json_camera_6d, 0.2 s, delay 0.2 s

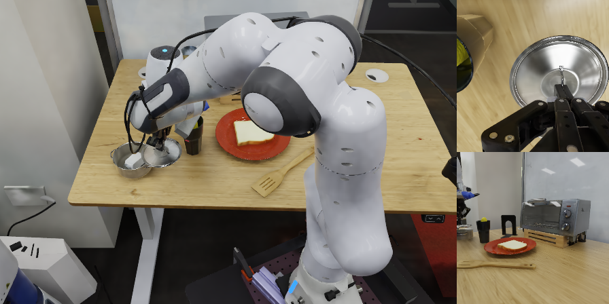R -201 -16 1164, -16 63 76, -35 69 -64, 3. Camera 969, 0 -68 -73
{"arm": {"position": [-0.201, -0.016, 1.164], "rotation": [0.925, 0.365, -0.109, -0.347, 0.689, -0.636], "gripper": 0.003}}

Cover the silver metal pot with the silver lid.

{"arm": {"position": [-0.304, -0.038, 1.197], "rotation": [0.724, 0.606, -0.328, -0.679, 0.543, -0.494], "gripper": 0.000}}
